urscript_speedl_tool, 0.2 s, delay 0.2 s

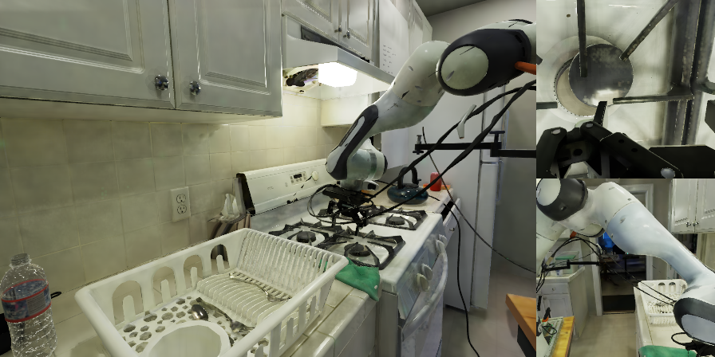R 273 346 919, -10 99 9, -75 -13 65, 89. Camera 385, 0 15 99, 100 3 0

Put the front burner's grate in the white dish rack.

speedl(in_tool([0.008, -0.010, 0.037, 0.00, 0.00, 0.00]), a=5)
rq_move(0)
